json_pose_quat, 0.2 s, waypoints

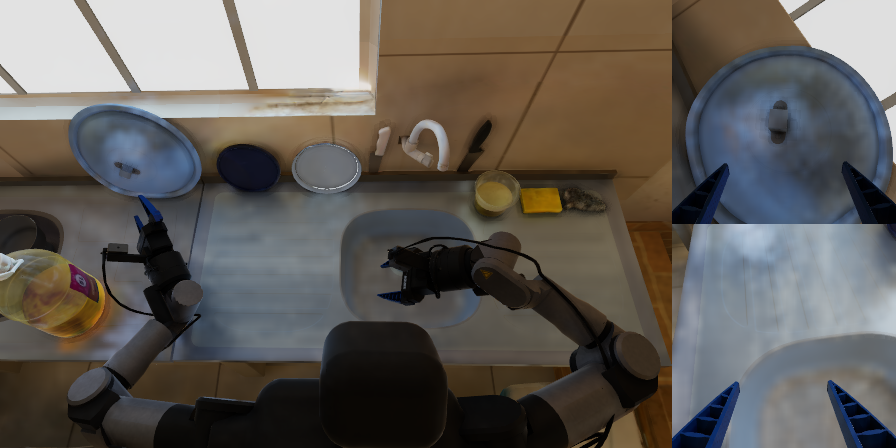R 342 -66 256, 10 74 -67, 99 -13 0, 68. L 515 547 292, 83 55 12, 19 -48 86, 84. Camera -1 0 1213, 46 5 -89, 2 -100 -4
{"right": {"position": [0.342, -0.066, 0.256], "rotation": [0.268, -0.688, -0.601, -0.306], "gripper": 0.068}, "left": {"position": [0.515, 0.547, 0.292], "rotation": [0.171, 0.454, 0.481, 0.730], "gripper": 0.084}}

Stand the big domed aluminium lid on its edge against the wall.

{"right": {"rotation": [0.268, -0.689, -0.601, -0.306], "gripper": 0.069}, "left": {"position": [0.477, 0.524, 0.302], "rotation": [0.173, 0.455, 0.483, 0.728], "gripper": 0.085}}
